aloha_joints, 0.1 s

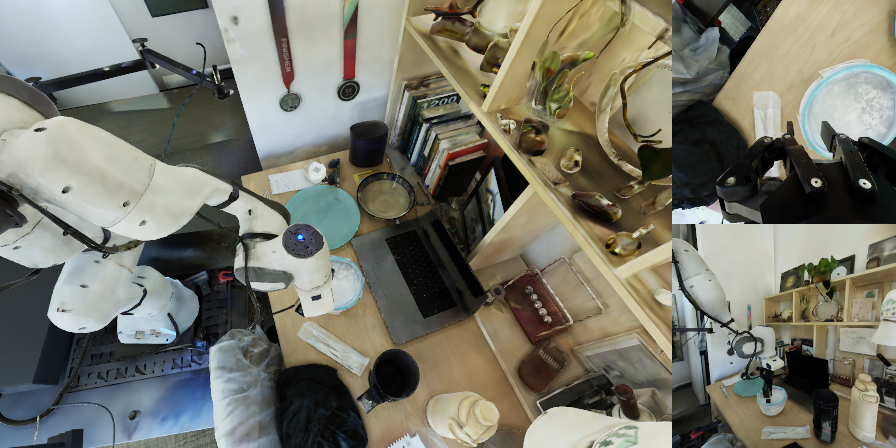R joints -14 -4 3 -154 -1 151 32, 415 -74 125, 2 -1 -100, 67 74 1, 40. Camera 415 -328 954, 9 50 -86, 98 -18 0
[-0.236, -0.077, 0.060, -2.682, -0.026, 2.640, 0.557, 0.45]

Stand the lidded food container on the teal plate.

[-0.235, -0.012, 0.061, -2.669, -0.033, 2.683, 0.566, 0.45]
